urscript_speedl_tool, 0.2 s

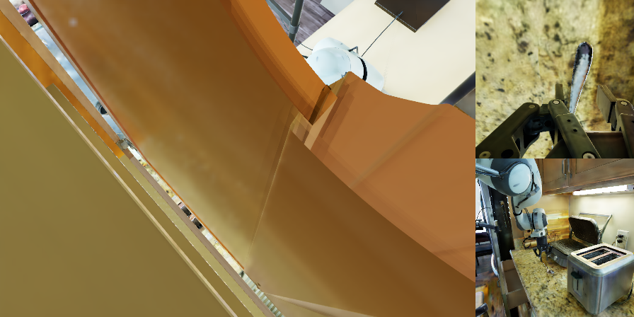R 222 1199 43, -11 98 15, -77 1 -64, 40. Camera 1484, 0 93 35, 100 0 0

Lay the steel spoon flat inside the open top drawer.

speedl(in_tool([0.006, -0.001, 0.015, -0.01, -0.01, -0.01]), a=5)
rq_move(142)
